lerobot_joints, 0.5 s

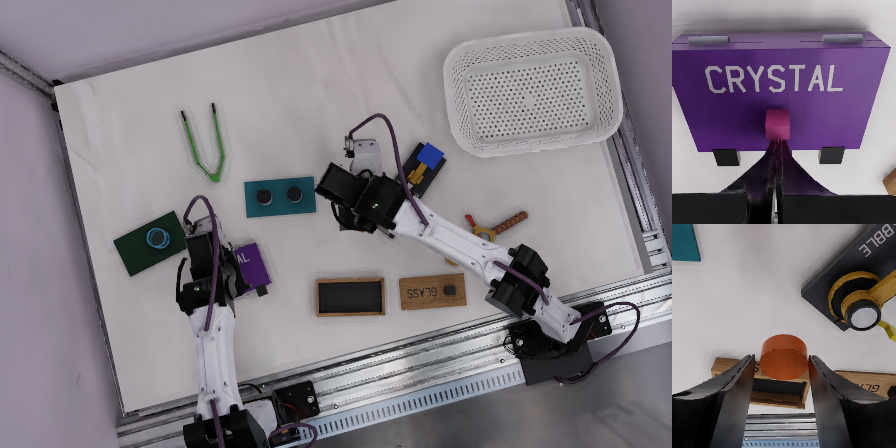R joints 45 131 124 -75 7 54, 320 27 105, 19 1 -98, -15 -99 -4, 35. L joints -1 88 56 -46 -2 -6, 267 306 60, 22 1 -98, 11 -99 1, 0. Camera 219 108 1322, 8 -2 -100, -26 -97 0
{"right_j1.pos": 45.1, "right_j2.pos": 131.0, "right_j3.pos": 124.4, "right_j4.pos": -74.6, "right_j5.pos": 6.5, "right_j6.pos": 53.5, "right_grip.pos": 41, "left_j1.pos": -0.6, "left_j2.pos": 87.6, "left_j3.pos": 55.7, "left_j4.pos": -45.6, "left_j5.pos": -2.4, "left_j6.pos": -6.0, "left_grip.pos": 0}

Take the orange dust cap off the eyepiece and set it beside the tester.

{"right_j1.pos": 49.3, "right_j2.pos": 136.8, "right_j3.pos": 122.7, "right_j4.pos": -70.1, "right_j5.pos": 8.0, "right_j6.pos": 59.5, "right_grip.pos": 29, "left_j1.pos": -0.6, "left_j2.pos": 87.6, "left_j3.pos": 55.7, "left_j4.pos": -45.6, "left_j5.pos": -2.4, "left_j6.pos": -6.0, "left_grip.pos": 0}
